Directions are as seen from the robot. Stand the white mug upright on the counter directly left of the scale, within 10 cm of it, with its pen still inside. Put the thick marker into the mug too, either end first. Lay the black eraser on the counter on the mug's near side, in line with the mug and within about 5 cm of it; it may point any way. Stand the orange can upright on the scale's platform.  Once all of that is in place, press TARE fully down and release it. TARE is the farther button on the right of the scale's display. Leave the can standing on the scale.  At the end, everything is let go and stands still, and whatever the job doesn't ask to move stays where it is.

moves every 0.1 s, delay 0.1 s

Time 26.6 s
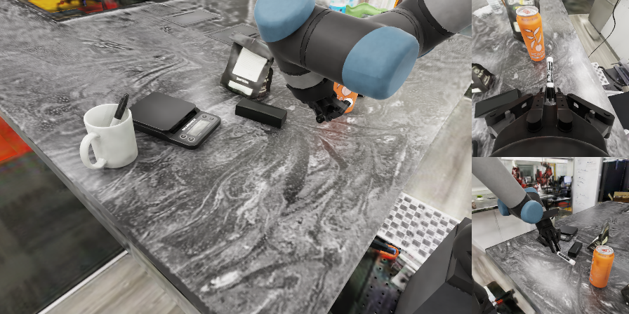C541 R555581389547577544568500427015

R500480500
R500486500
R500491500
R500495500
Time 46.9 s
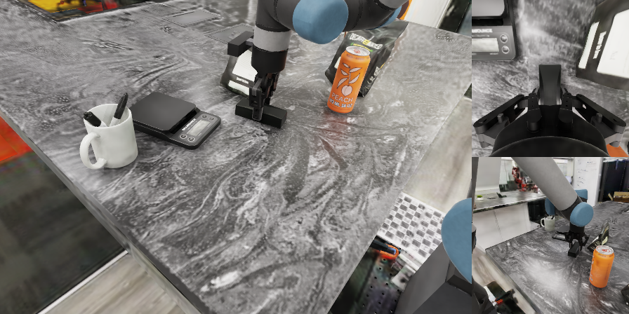C541 R525598414500600500543500590041

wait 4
R500494499
R500488499
R500486499
R500482496
R500480494
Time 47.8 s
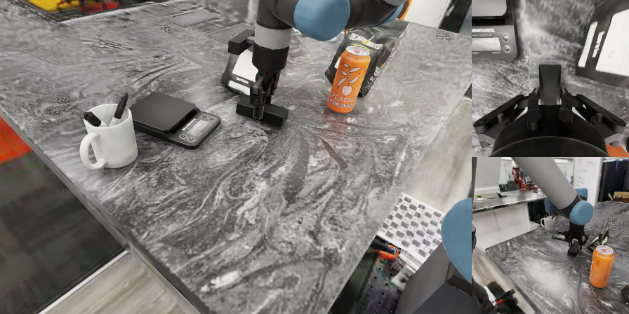C541 R526597413500600500543500590041

R500481494
R500482491
R501483488
R501485488
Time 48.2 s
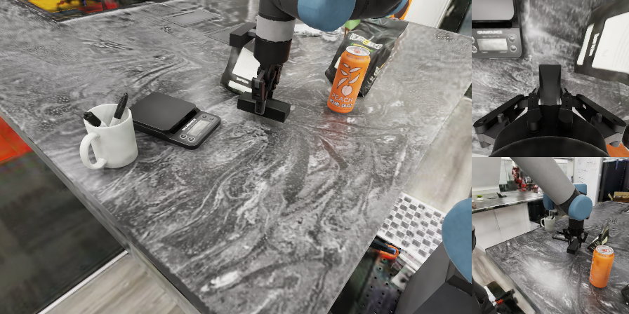C541 R526592412500600500543500590041

R501485486
R501485484
R501486485
R501486484
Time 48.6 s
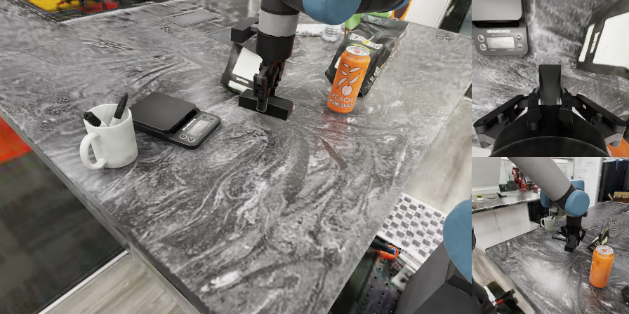C541 R527589409500600500543500590041

R501485483
R501487485
R501486484
R502485484
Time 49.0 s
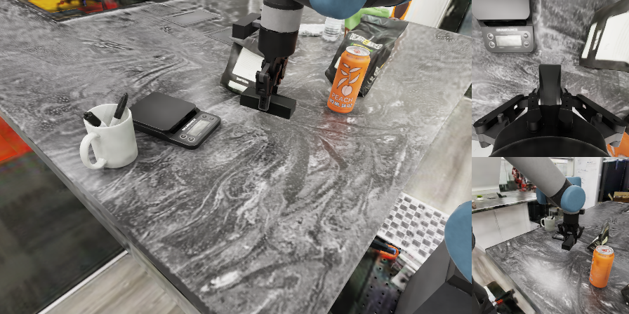C541 R527586405500600500543500590041

R501487485
R501490489
R500493493
R499496496
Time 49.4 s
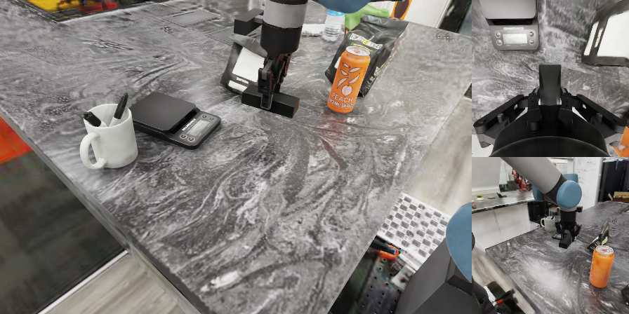C541 R528583402500600500543500590041

R499498497
R499499498
R499499499
hold
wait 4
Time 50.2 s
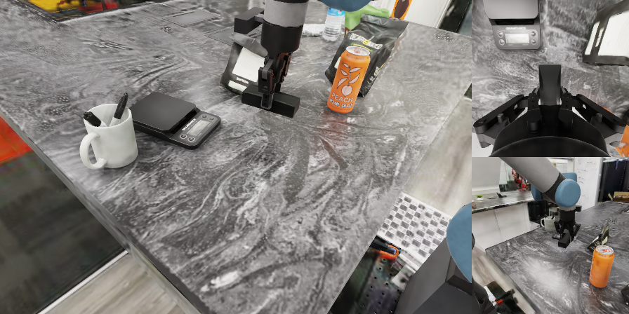C541 R528582401500600500543500590041

hold
R491501496
R470505484500498500490
R441511465500496500490
R410519440500493500490
R387526413500490500490
R407522425500492500490
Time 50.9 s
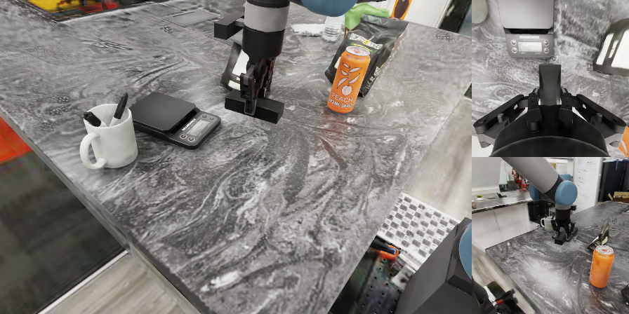C541 R516584394500600500541500591041

R403526408500491500490
R408528398500491499490
R430523417500493499490
R437523415500493499490
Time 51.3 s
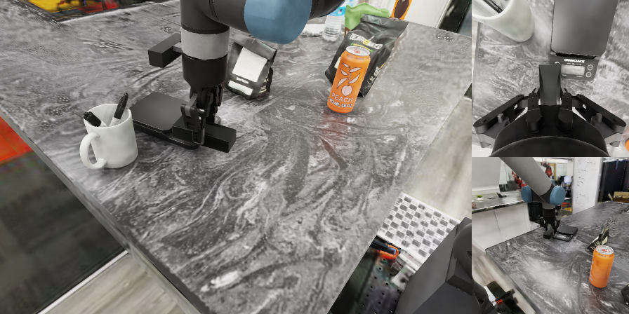C541 R491590373500600500534500594041

R453519431500495500490
R468514451500496500490
R480510469
R489507484
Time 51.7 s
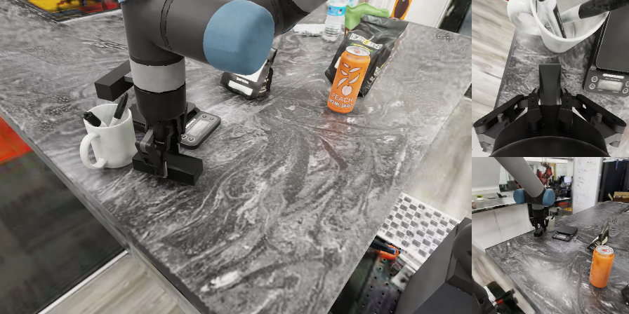C541 R479594356500600500529500596041

R495505492
R497503497
R499502499
hold
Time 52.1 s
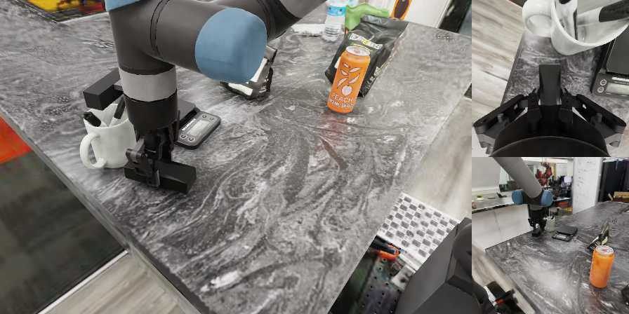C541 R476595353500600500528500596041

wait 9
R500501500
R500502500
R500503500
R500504500
R500505499
R501506499
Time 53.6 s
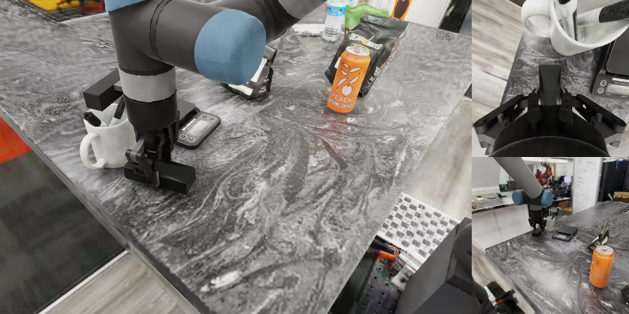C541 R476595353500600500528500596041

R501506499
R501507499
R501507499
R501507499
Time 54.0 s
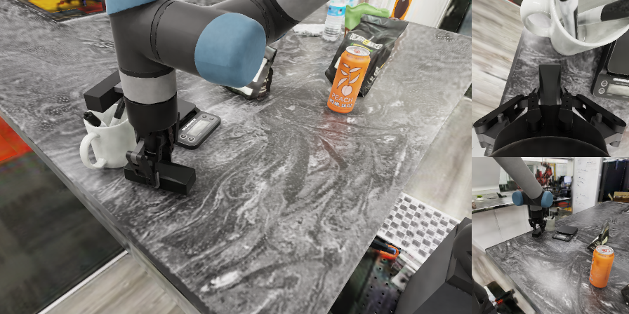C541 R476596353500600500528500596041

R501507499
R500506499
R500505499
R500504499
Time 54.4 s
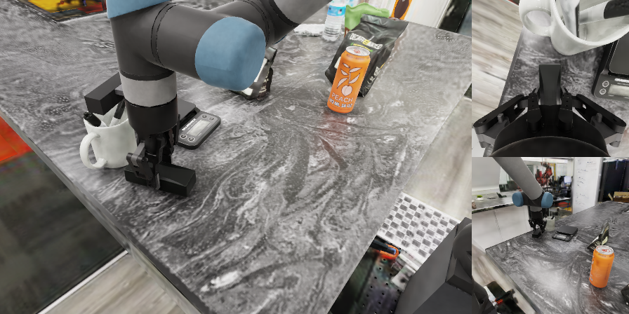C541 R476597353500600500528500596041

R500503499
R500503499
R500502500
R500502500
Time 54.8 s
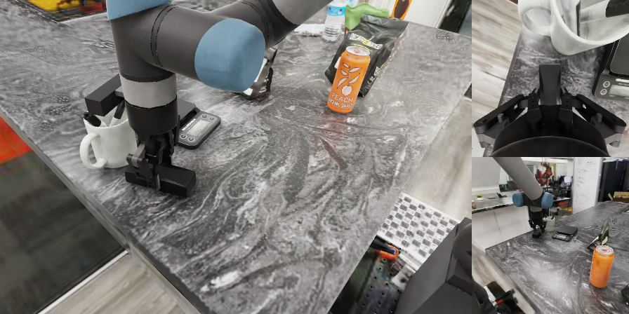C541 R476597353500600500528500596041

hold
hold
hold
hold
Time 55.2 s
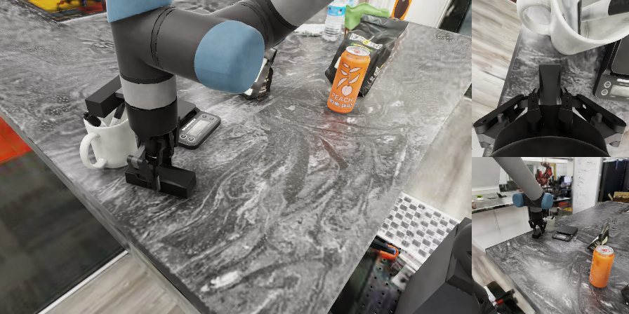C541 R476598353500600500528500596041

hold
R500499500500500500523
R500499500500500500523
R500499500500500500523
R500499500500500500523
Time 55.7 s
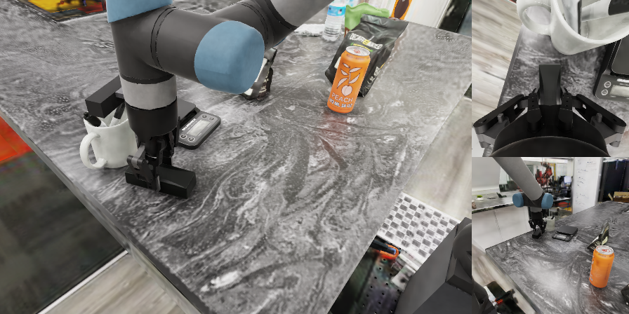C541 R476598353500600500528500596044

R500493500500500500517
R500487500
R500484500
R500480500
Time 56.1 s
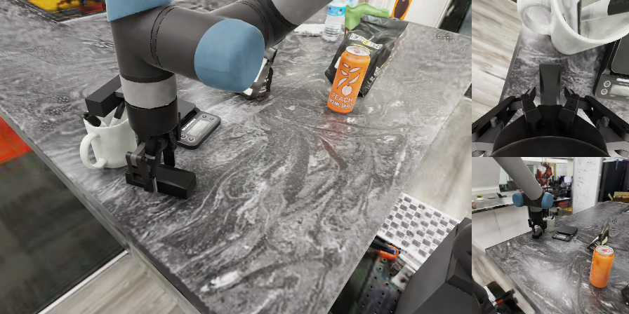C541 R477597353500600500528500596064

R499477500
R499478500
R499483500
R499488501
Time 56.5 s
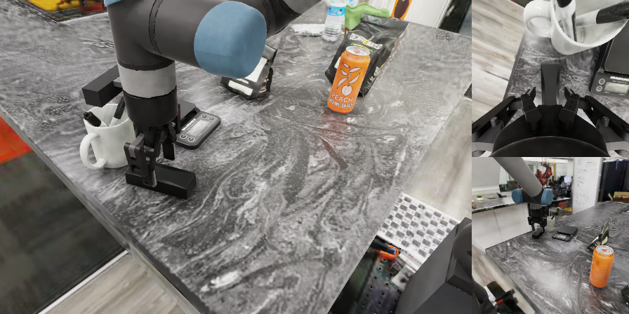C541 R477593353500600500528500596064

R499492501
R499495501
R499496501
R499497501
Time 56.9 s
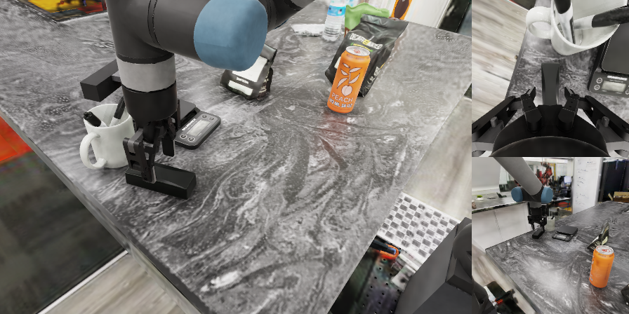C541 R477591353500600500528500596064

R499497501
R499498501
hold
hold
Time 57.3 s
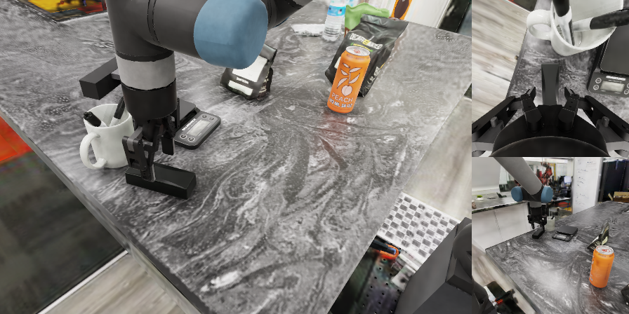C541 R476590353500600500528500596064

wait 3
R502499504
R507496517
R516490535
R527483558500498500500
R541476580500497500500
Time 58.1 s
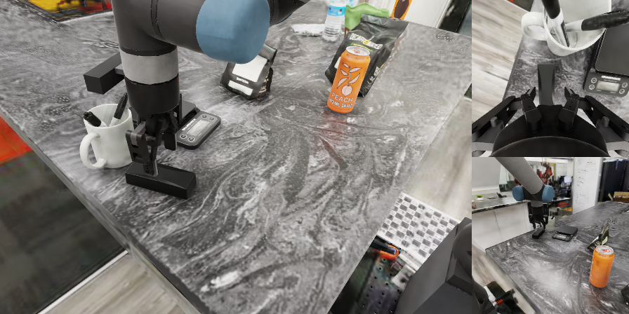C541 R478589357500600500528500596064

R557470598500496500500
R574464611500495500500
R562471588500496500500
R576469592499495499500
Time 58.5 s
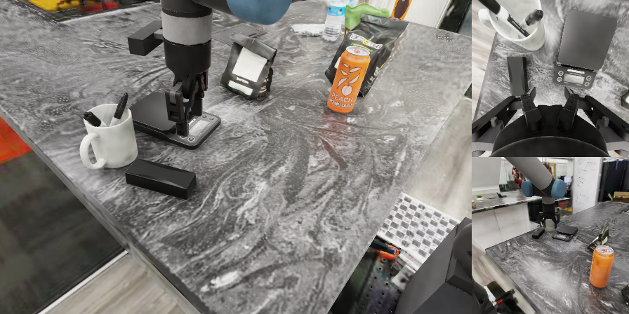C541 R490582379500600501525500597064

R589466593499495499500
R574473573499496499500
R590470577500496500500
R604467576500495500500
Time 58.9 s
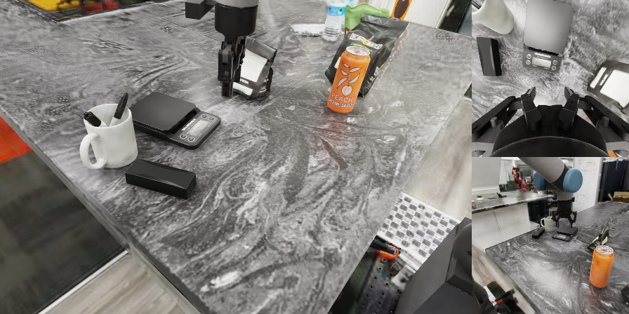C541 R508574400500600500521500598064

R586474559500496500500
R599471558500496500500
R608470554499495500500
R619468550499495500500
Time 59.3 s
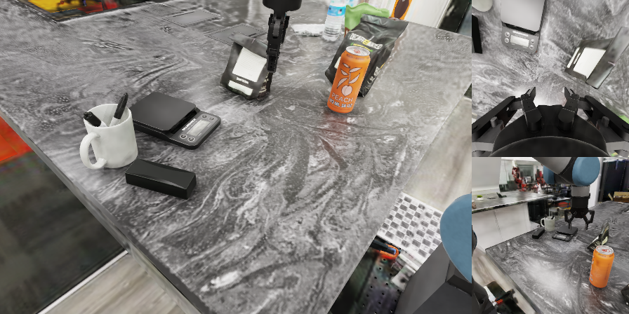C541 R528568415500600501518499598064

R595475537499496500500
R595476530499496500500
R590478522500496500500
R586479517500496500500
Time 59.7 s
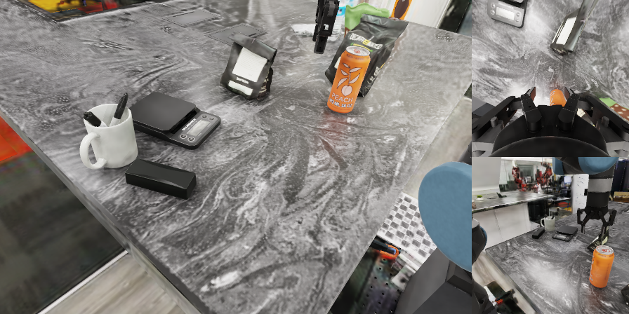C541 R556560427500600500514500599064

R576482512500497500500
R559487507
R539492503
R522496500
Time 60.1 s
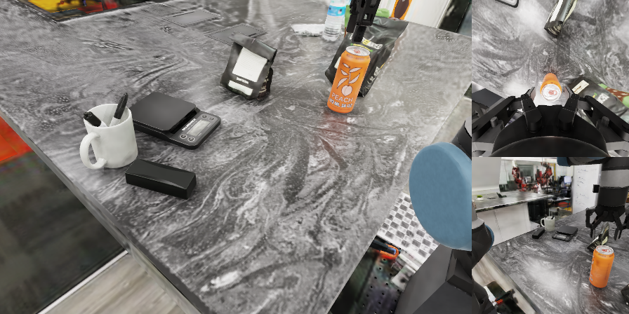C541 R575555430500600501511499599064

R511499499
R505501498
R502502498
R501502498
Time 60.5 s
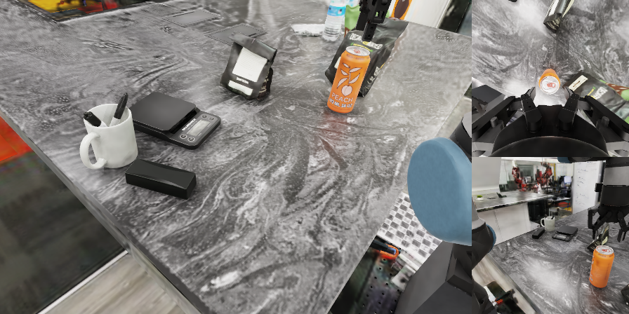C541 R579554430500600501511499599064

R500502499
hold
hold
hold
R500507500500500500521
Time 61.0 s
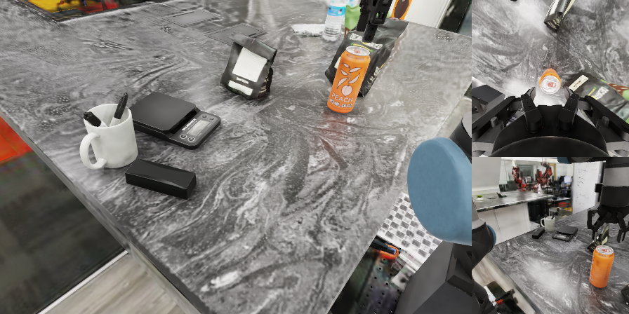C541 R579554430500600500511500599064

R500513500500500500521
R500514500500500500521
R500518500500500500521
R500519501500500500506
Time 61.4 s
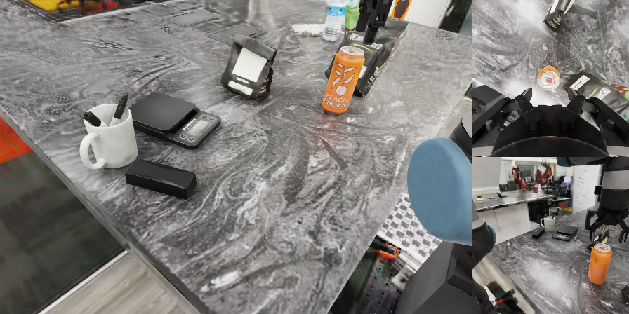C541 R579556430500600500511500599081

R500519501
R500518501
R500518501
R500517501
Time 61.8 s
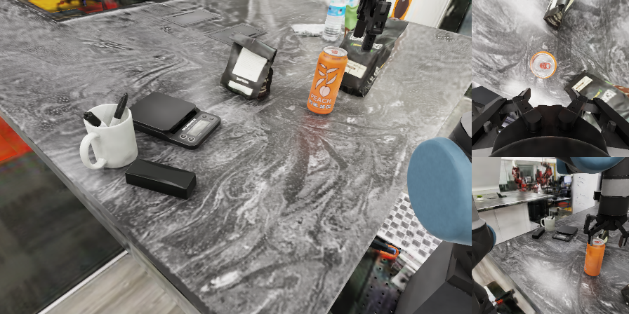C541 R579560430500600500511500599085

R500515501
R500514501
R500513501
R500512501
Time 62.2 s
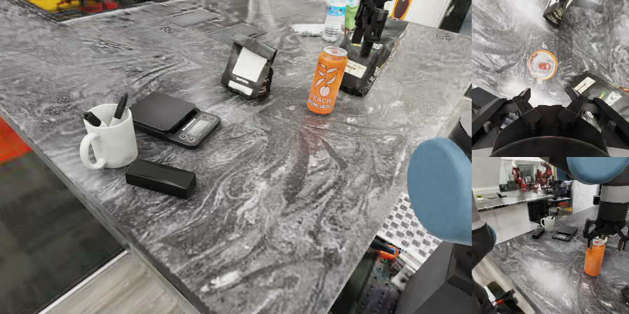C541 R579564430500600500511500599085

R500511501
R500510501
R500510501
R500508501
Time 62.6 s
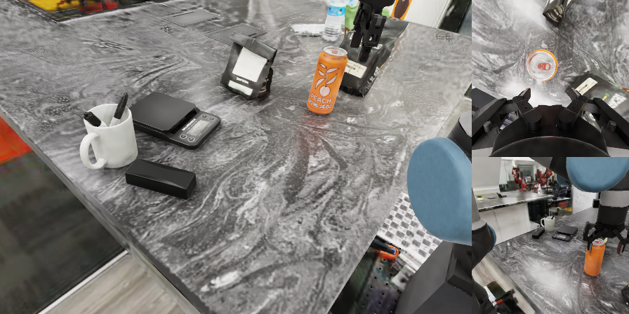C541 R579566430500600500511500599085

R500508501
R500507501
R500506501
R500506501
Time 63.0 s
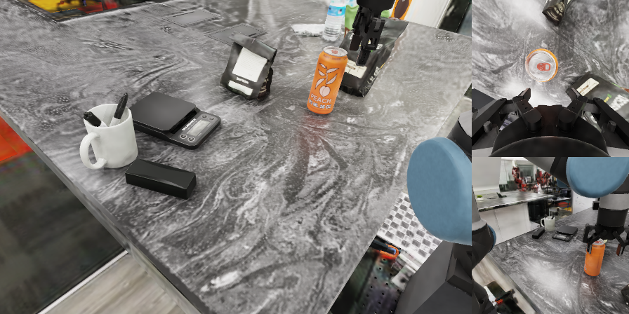C541 R579568430500600500511500599085

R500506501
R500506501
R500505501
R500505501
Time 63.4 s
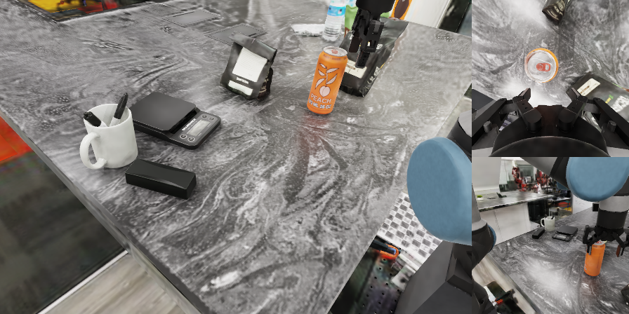C541 R579569430500600500511500599085

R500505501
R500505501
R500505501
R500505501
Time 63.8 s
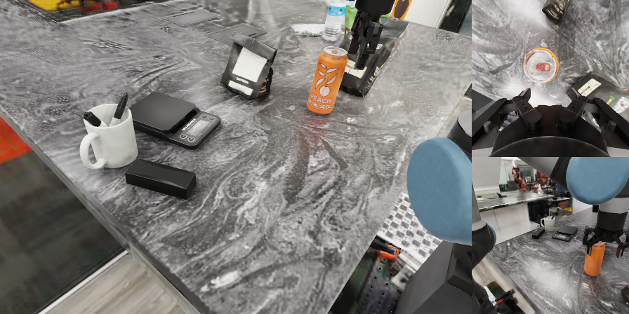C541 R579570430500600500511500599085

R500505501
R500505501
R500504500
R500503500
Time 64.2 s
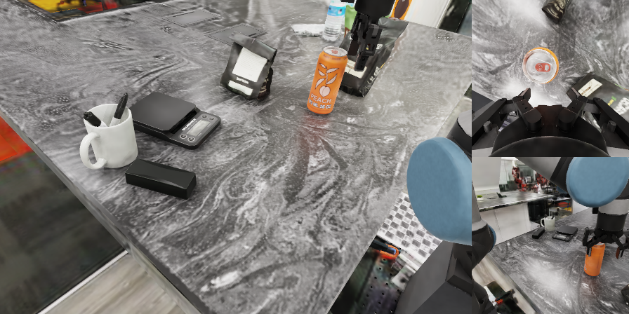C541 R579571430500600500511500599085

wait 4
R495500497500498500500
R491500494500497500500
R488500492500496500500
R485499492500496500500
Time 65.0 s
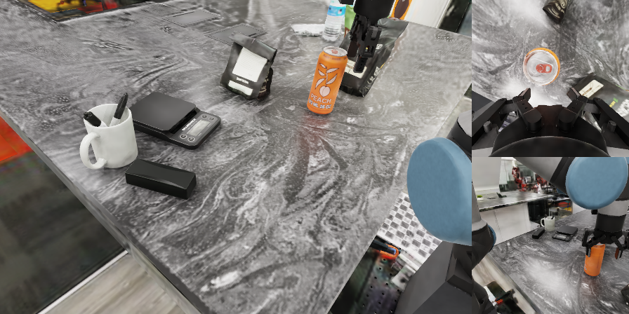C541 R579572429500600500511500599085

R484498493500496500500
R484498494500497500500
R485498495
R486498497
